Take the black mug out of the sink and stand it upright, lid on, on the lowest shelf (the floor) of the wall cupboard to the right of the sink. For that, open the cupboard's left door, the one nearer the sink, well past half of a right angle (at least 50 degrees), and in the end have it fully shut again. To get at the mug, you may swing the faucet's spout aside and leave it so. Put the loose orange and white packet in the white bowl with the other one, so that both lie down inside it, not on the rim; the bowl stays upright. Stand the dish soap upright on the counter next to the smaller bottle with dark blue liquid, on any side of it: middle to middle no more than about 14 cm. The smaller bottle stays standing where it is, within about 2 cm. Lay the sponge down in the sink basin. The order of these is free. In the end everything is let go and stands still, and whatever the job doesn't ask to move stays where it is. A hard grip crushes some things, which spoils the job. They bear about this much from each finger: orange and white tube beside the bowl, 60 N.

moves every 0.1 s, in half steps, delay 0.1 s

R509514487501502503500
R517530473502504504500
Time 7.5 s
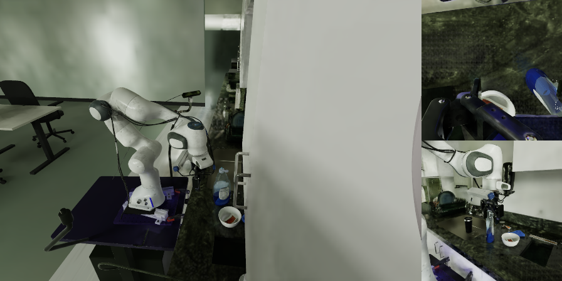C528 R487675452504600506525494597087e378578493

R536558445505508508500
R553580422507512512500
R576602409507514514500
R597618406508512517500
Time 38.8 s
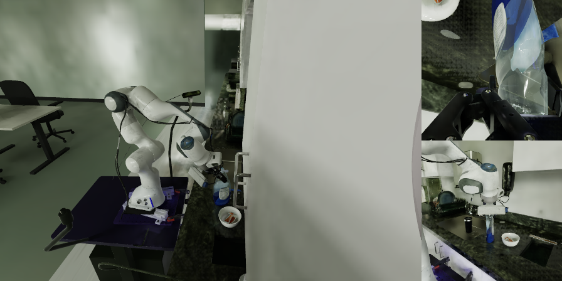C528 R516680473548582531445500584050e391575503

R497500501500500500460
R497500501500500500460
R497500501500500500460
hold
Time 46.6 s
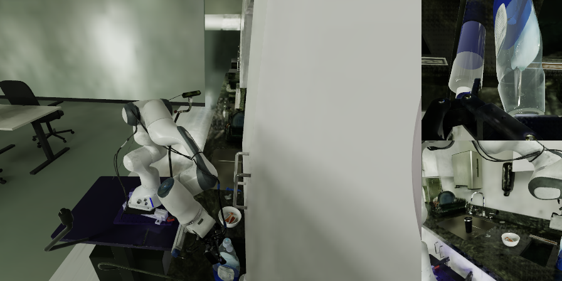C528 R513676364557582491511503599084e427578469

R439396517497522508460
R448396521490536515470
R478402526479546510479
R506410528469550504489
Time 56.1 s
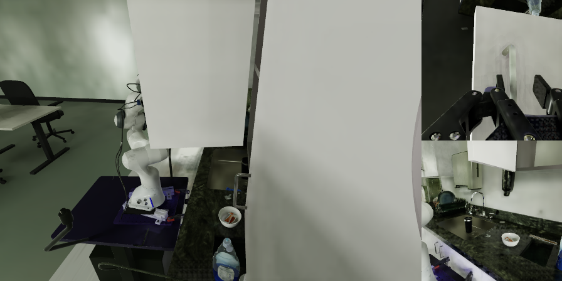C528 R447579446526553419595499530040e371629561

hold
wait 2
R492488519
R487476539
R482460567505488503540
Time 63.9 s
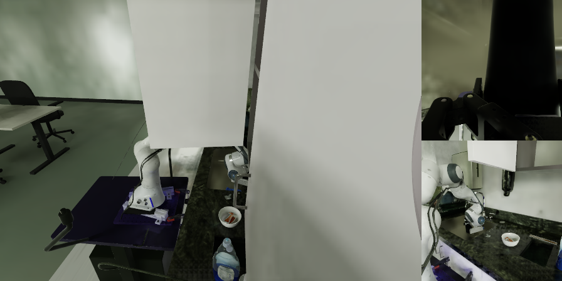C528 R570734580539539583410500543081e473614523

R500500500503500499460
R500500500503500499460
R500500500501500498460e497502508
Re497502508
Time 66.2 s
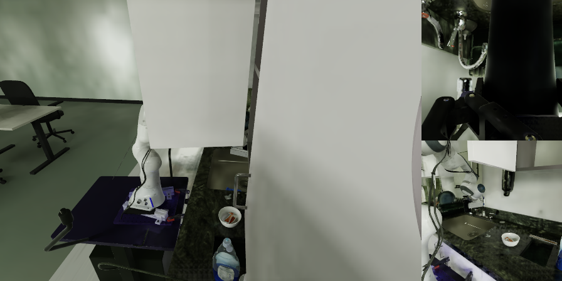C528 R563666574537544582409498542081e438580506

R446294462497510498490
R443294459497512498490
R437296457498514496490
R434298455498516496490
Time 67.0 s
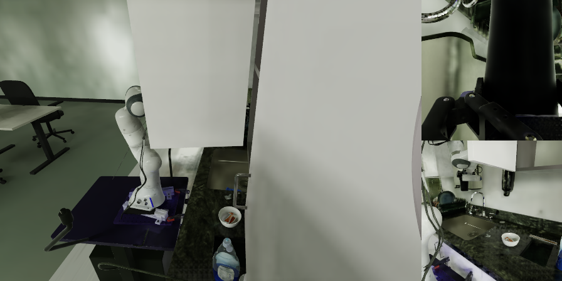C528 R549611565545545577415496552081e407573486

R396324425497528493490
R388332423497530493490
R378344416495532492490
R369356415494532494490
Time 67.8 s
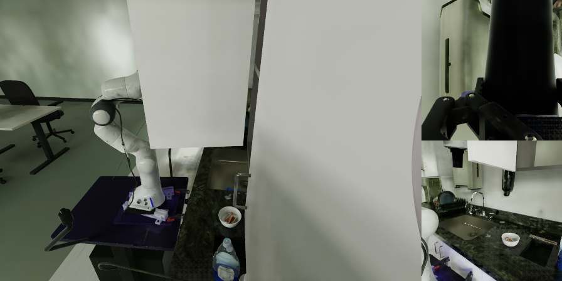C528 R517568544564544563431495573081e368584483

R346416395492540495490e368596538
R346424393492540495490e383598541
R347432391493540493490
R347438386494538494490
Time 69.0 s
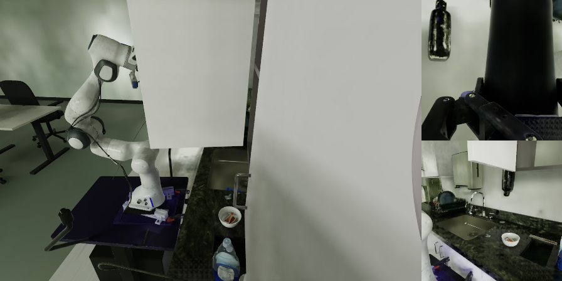C528 R452548493583545534464497593081e335618491

R370482358495530497490
R374484356493528496490
R381490353492526497490
R386494349491526496490
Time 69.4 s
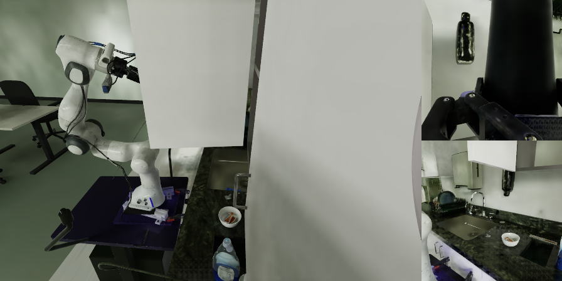C528 R433548472585545526473495596081e333623490

R397500343491524496490
R406506336491524496490
R431512331489522498490
R450514327488518497490
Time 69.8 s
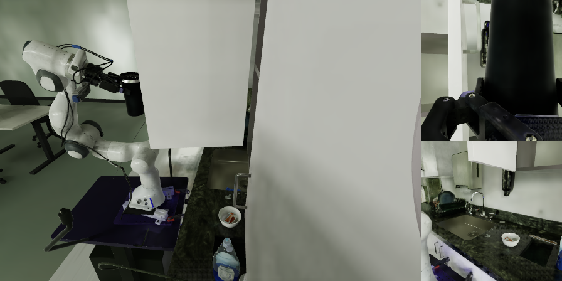C528 R420553447588544519482494598081e332625486

R491514330489514498490
R526512331489510498490e522464448
R574508345489506498490e530454439
R608500356488504497490
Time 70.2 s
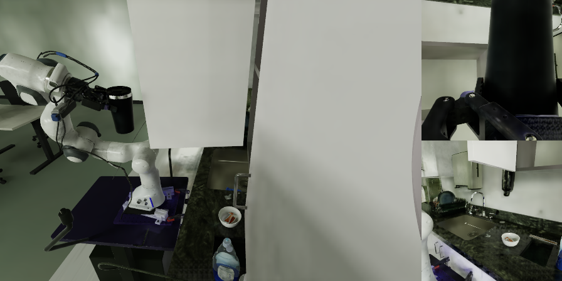C528 R421561423588544518483494598081e334624478

R636494379487502498490
R650492394487500498490
R658490412488500497490
R659490420486500496490
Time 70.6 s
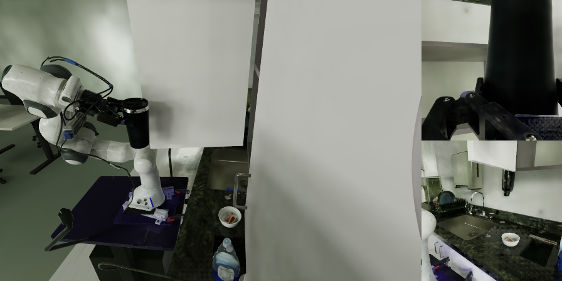C528 R444566408586545523478493597081e341618466

R661492428487502494490
R662492434487502494490
R662494441487504494490
R665492445485504493490
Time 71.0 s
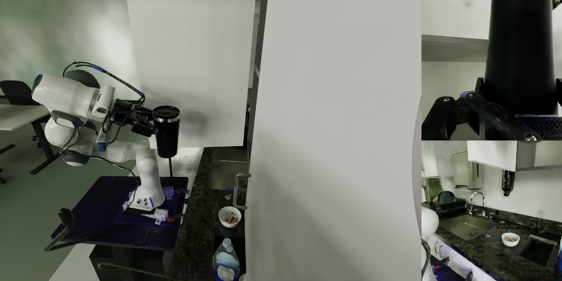C528 R468570401585546527474493596081e349612456

R665490448485504493490
R666490450485504493490
R659484453488506492490
R653480456487508491490
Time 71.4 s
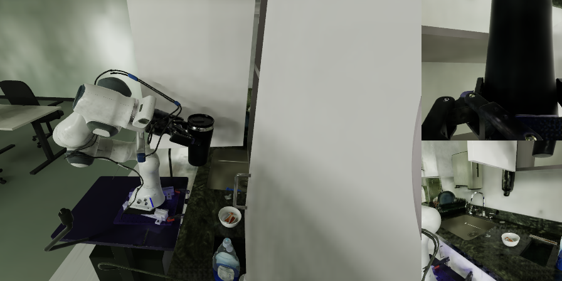C528 R498576397584546529471493595081e363606446

R622472460487508491490
R592466462487510491490
R548458462487510491490
R515454462487510491490
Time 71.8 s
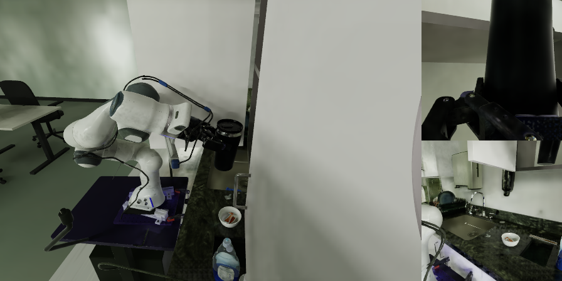C528 R516579397584546530470493595081e373603440

R495452463487510491490
R490452465488508490490
R492456468488508490490
R492458471488508492490
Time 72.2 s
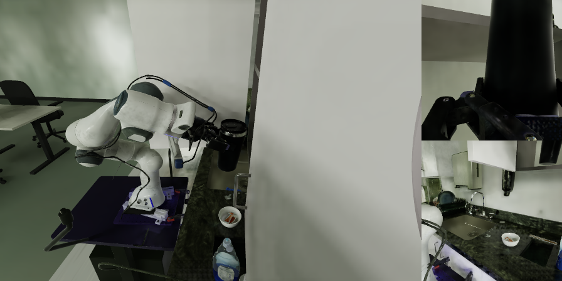C528 R517577395584546528471494596081e375601440

R494462480490506493490
R498472489493504496490
R499484497
R503494499
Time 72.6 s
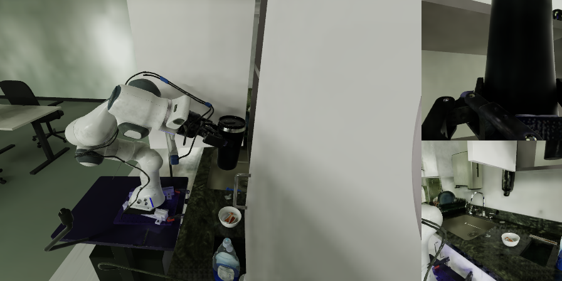C528 R516573392586545524474499597081e375601440

hold
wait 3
R523504501
R547504502
R583504501
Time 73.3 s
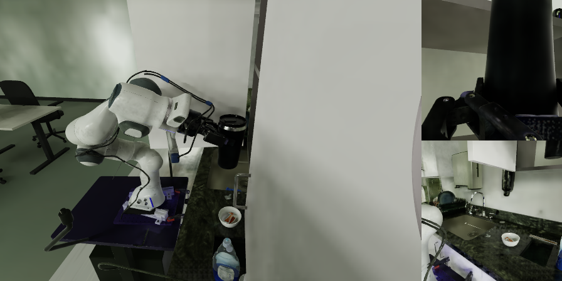C528 R518572392586544524474499596081e378600440

R608504499
R624502497
R628500495
R627496492
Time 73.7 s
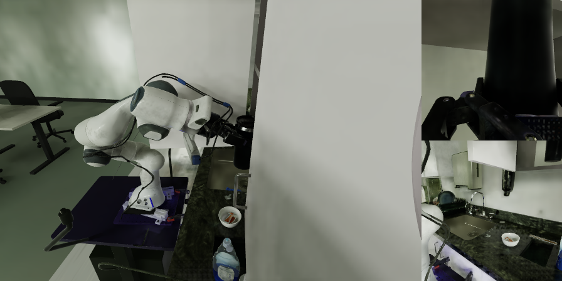C528 R535574394586544525472499596081e388599437

R624494490
R597504487
R572514485
R537520483
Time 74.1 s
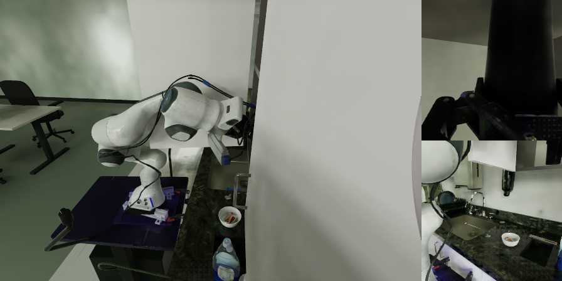C528 R552575395586544525472500596081e401597434

R514524483
R498524484
R496526488
R495526492
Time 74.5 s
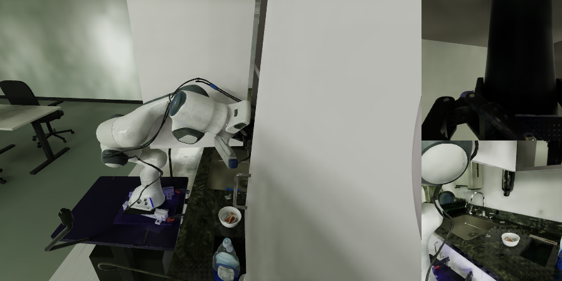C528 R555577393587544524473500596081e404598434

R494526494
R493526496
R493526496
R493526496
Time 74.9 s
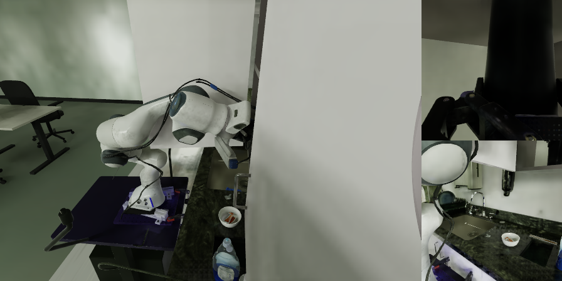C528 R555577393587543523474500597081e404598434

R492526497
R491526499
R493526500
R493526500
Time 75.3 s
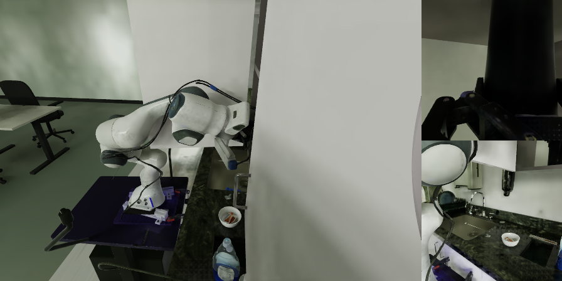C528 R555577392588542523475500597081e404598434

R494526501
R494526501
R494526501
R494526501
R494526501
R494524501
R494524501501498506514
R494524501501498506506
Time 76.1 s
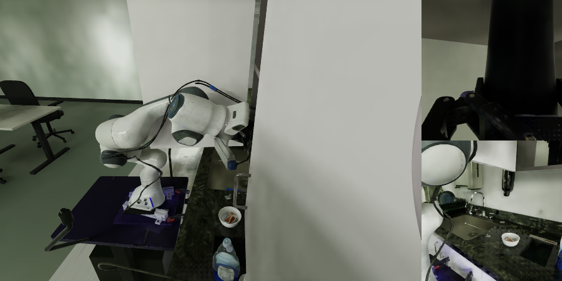C528 R555577392588542523475500597081e403598434

R494524501501498506506
R496516502
R498494506
R501482506
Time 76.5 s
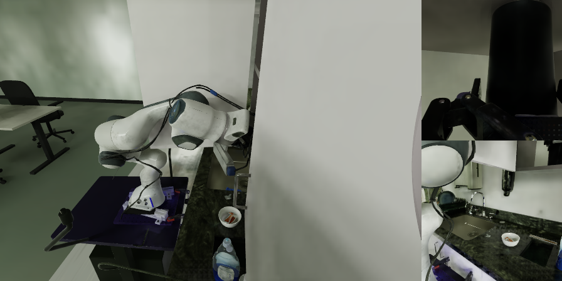C528 R554582392586545524475498597087e402599433

R501480506
R501482503
R502486501
R503490499
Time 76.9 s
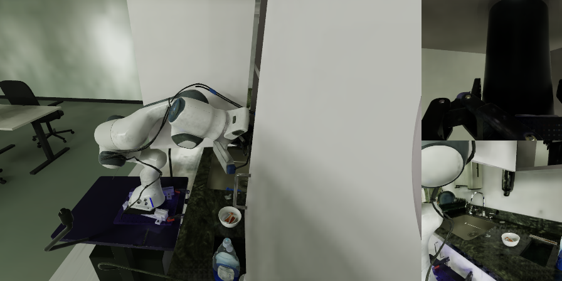C528 R554581393586544524474499596087e402598433

R504496498
R506498499
R504500501
R503502499
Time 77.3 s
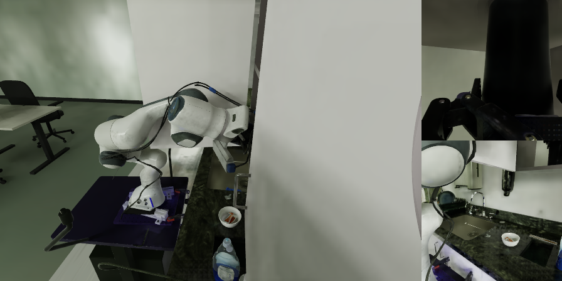C528 R554580393586544524473499596087e402598433

R502502497
R501502496
R502502497
hold
hold
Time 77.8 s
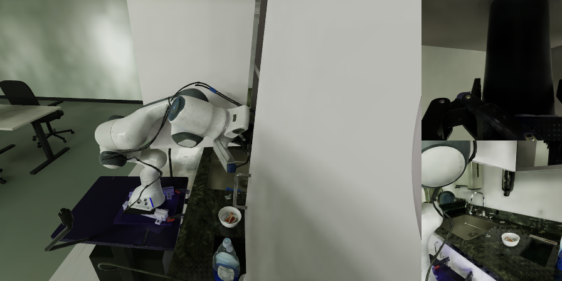C528 R554580392586544524474499596087e402598433

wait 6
R477494495
R455488488
R424478481500500500460
R397470478501500498460
R367460481504504498460
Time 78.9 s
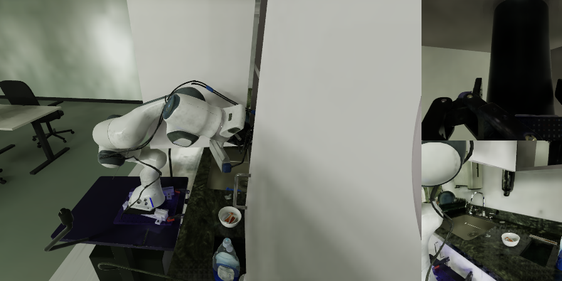C528 R549578390586545523475499597079e400598434

R347454486508506495470
R330452497512510496479
R321450508515514495489
R319450521513516494500
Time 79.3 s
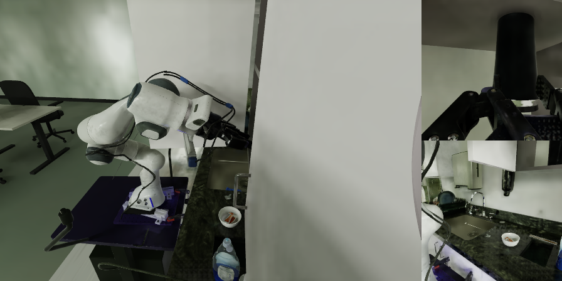C528 R524570383588545516483498599044e384597440

R318450530513518494500
R321452541512522493500
R321454548510524495500
R321458555508526495500
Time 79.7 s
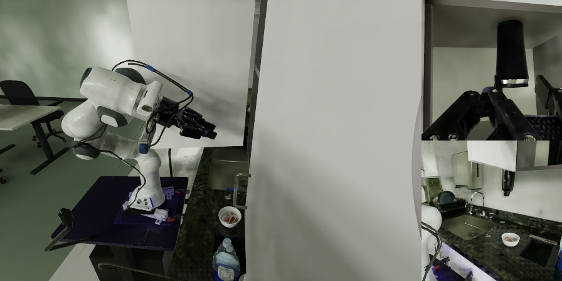C528 R496561383590544506497494600044e367598451

R320460560508528495500
R322464565505530496500
R322470568504530498500
R324476572502534497500
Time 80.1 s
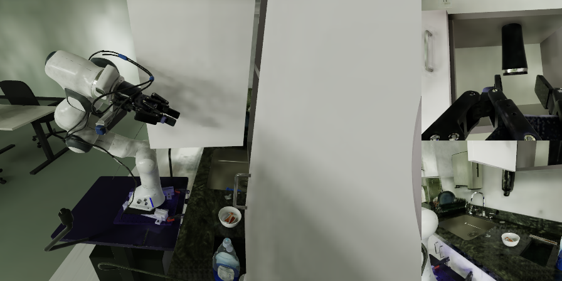C528 R469553388590544492513491599044e353601467

R327480576501536498500
R330486585501538498500
R332490594500540500500
R343496610501544503500
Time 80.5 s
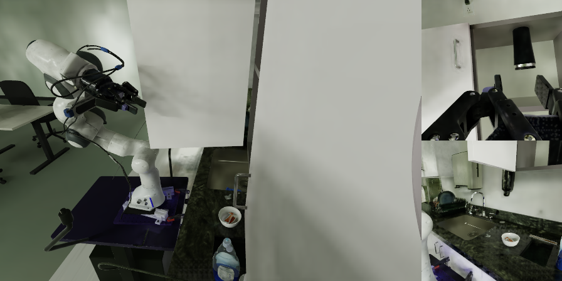C528 R445548395587544477530490595044e345605484

R351500623499546504500
R378508647500550507500
R402514663499554509500
R451528678500556512500
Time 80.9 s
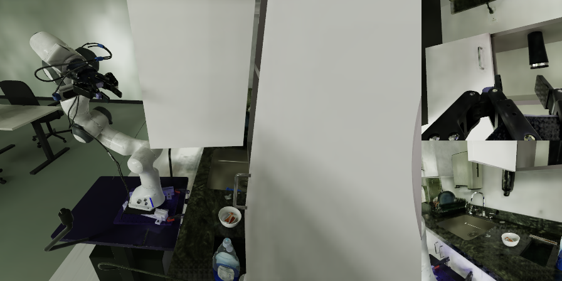C528 R419545414577546455555489583044e341612508

R491540683500558514500
R544560671501560517500e566548681
R578576656501562520500e582544670
R604596630501562517500
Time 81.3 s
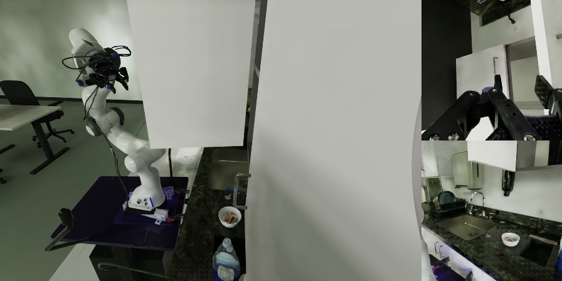C528 R421548441558551437576494564044e348617532

R617612610498560513500
R611628572497554508500
R600638544493550503500
R574620500494532498500
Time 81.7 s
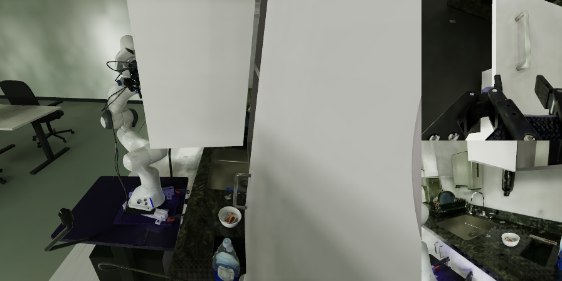C528 R438562456533555423592500540044e359622549

R550596468493518496500
R527564465496508495500
R516542475497502493500e495526508
R512524489496500495500e494522506
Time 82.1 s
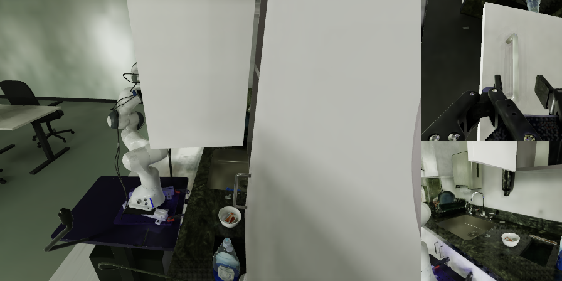C528 R443572453526554420595500532044e363626554

R510518495495500497500
R511516498
R509516497
R508516498
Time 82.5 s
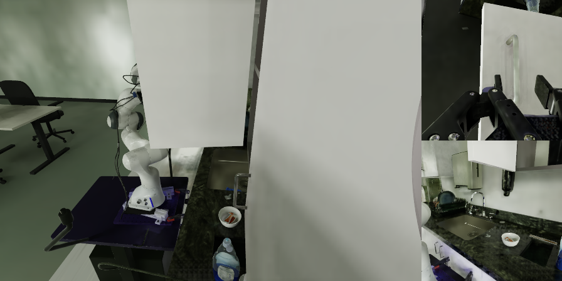C528 R443572452527553420595499532044e363627555

R507512500
R505506503
R503502502
hold
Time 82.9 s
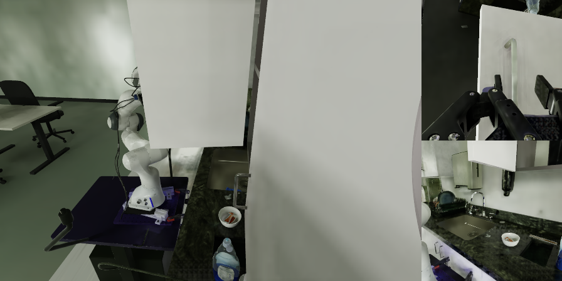C528 R444574452527552419595500532044e362628555

hold
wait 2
R508510481
R513520465
R516528453
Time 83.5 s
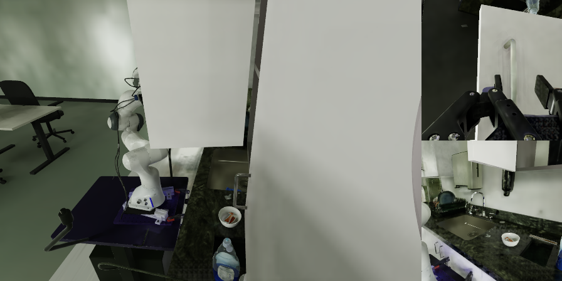C528 R445575451528552419595500532044e362629555

R515532448
R508520458e493484488
R501510472e493486488
R498500484
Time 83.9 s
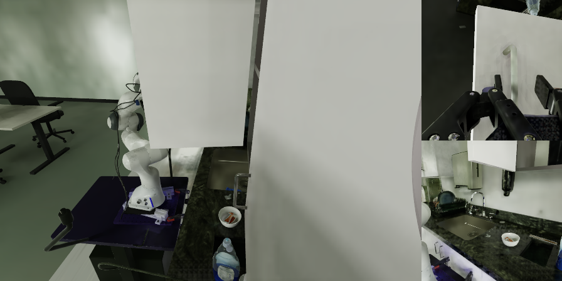C528 R447579446527552419595500532044e362628555

R497498491
R497496491500500500460
R497498491500500500460
R499498490502500501460
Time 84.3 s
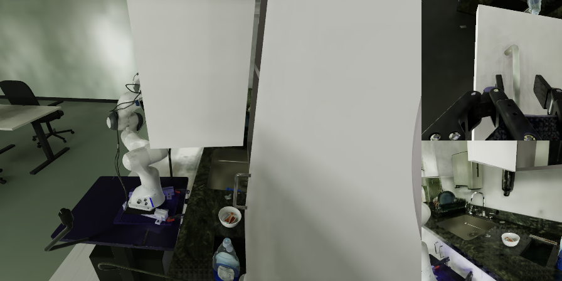C528 R447579445527552419595500532031e362627554

R502500494502498501468
R502500494502500501477
R502498497500500500487
R501498484500498500491
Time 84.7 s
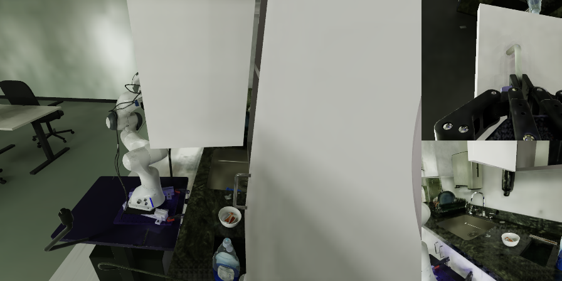C528 R447579444528552419595500532008e361627553

R502498471498494499491e484486480
R506498435498486499491e477472466
R509496406496480499491
R518496376494474498491
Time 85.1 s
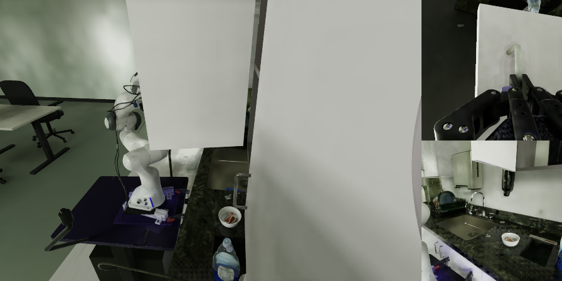C528 R447579438532551420593499536009e358624550

R525496359493470500491
R537496352493468500491
R545496353493468500491
R556494355493468500491
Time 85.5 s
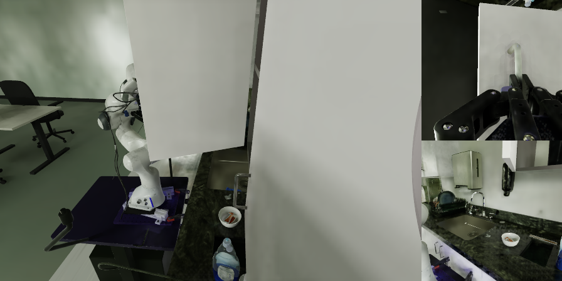C528 R451579417545547424586498550009e355615539

R564494358493468500490
R573494362494468501490
R581494364494468501490
R592494369494468501490
